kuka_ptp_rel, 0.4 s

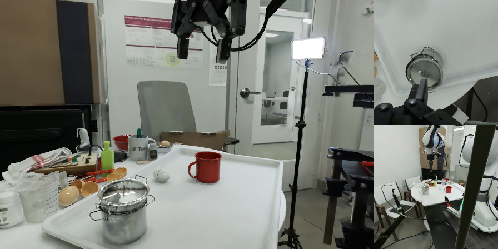R joints 10 -8 7 -143 -11 142 -44, 471 126 352, 14 -8 -99, -92 35 -16, 88. Camera 330 511 309, 39 -90 -17, -92 -40 0

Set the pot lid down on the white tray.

PTP_REL {A1 -0.45, A2 16.25, A3 0.46, A4 10.24, A5 -2.74, A6 4.36, A7 -19.22}
GRIP(42.8)
